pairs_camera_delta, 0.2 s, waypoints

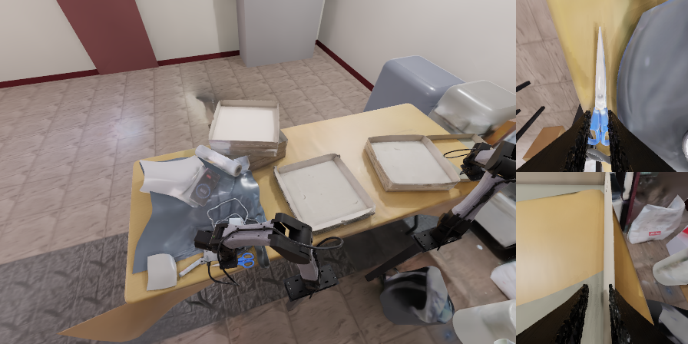R 1159 27 1148, 70 41 59, 6 78 -62, 25. L -110 361 878, 3 63 78, -13 -77 62, 22. Camera 950, 0 -62 -78

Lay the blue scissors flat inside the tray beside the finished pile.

R: position x=-2 y=+2 z=+0 rotation rx=-0.7 ry=-0.7 rz=+0.0 grip=+1 | L: position x=-5 y=+8 z=+10 rotation rx=+0.2 ry=-0.6 rz=+0.9 grip=-1
